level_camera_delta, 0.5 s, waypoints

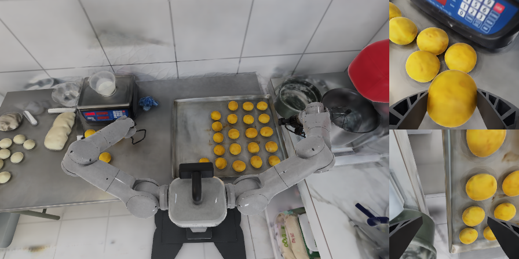R 521 1066 629, -15 93 33, -99 -15 -4, 89. L -459 1123 608, -32 88 35, 73 0 68, 64. Camera 1200, -2 87 49, 100 2 0

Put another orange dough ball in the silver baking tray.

R500500500500500500501 L637457655509568516497
